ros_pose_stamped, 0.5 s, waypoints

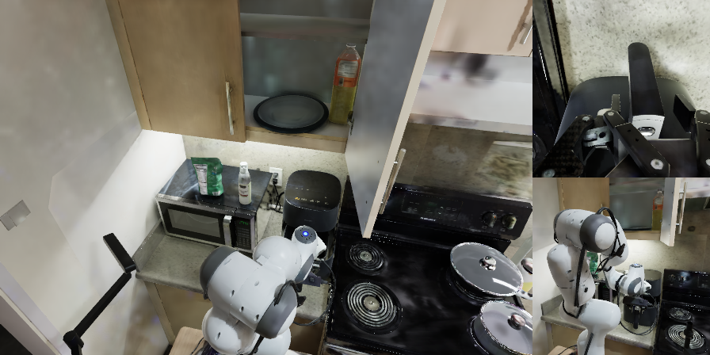R 366 -129 144, 28 1 -96, 0 100 1, 60. Camera -416 -141 1236, 77 15 -62, 19 -98 0
pose: {position: {x: 0.3659, y: -0.1293, z: 0.1445}, orientation: {x: 0.000, y: 0.990, z: 0.006, w: 0.140}}
gripper: {position: 0.0600}

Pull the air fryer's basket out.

pose: {position: {x: 0.3650, y: -0.1305, z: 0.2204}, orientation: {x: 0.000, y: 0.990, z: 0.006, w: 0.140}}
gripper: {position: 0.0597}
